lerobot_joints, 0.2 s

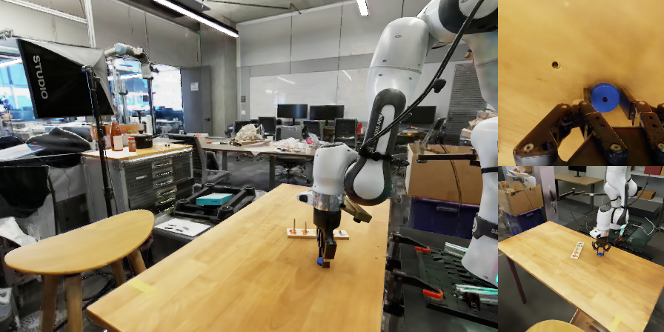R joints 21 19 -4 -150 7 170 -17, 400 116 13, 0 0 -100, -47 88 0, 37. Camera 244 809 445, 50 -84 -21, -86 -51 0
{"j1.pos": 21.5, "j2.pos": 19.3, "j3.pos": -3.8, "j4.pos": -150.5, "j5.pos": 7.3, "j6.pos": 170.3, "j7.pos": -16.9, "grip.pos": 44}

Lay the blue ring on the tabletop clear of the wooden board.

{"j1.pos": 21.5, "j2.pos": 19.3, "j3.pos": -3.8, "j4.pos": -150.5, "j5.pos": 7.3, "j6.pos": 170.3, "j7.pos": -16.9, "grip.pos": 65}
